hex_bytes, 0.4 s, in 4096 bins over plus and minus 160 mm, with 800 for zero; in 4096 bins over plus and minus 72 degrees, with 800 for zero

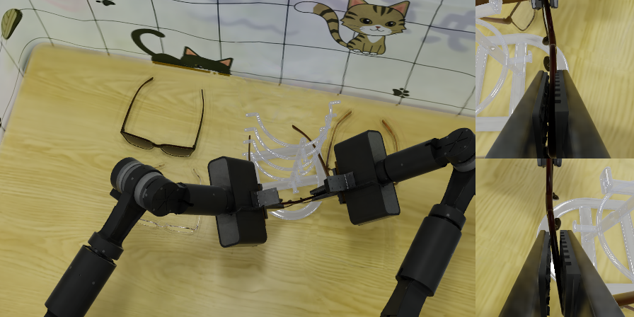R 147 1238 376, -68 73 -5, -19 -10 98, 6. L 65 1236 357, 63 76 18, 16 9 -98, 4. Camera 1326, 0 94 34, 100 0 0

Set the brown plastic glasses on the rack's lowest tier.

7EA80A7C08177ED817F9A8147C282B7EA8037FCFFF
